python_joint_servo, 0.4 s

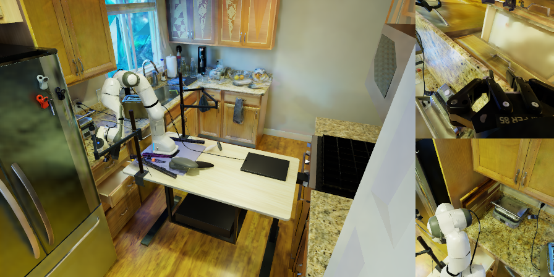R joints 40 20 27 -138 -51 115 86, 258 292 29, 41 -55 -73, -20 72 -66, 27. Camera -1023 1468 1090, 32 -80 -50, -93 -38 0
arm.servo_j([0.706, 0.343, 0.465, -2.405, -0.899, 2.011, 1.507])
arm.gripper.move(0.027)

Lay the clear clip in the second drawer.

arm.servo_j([0.618, 0.064, 0.491, -2.457, -0.718, 2.081, 1.336])
arm.gripper.move(0.046)
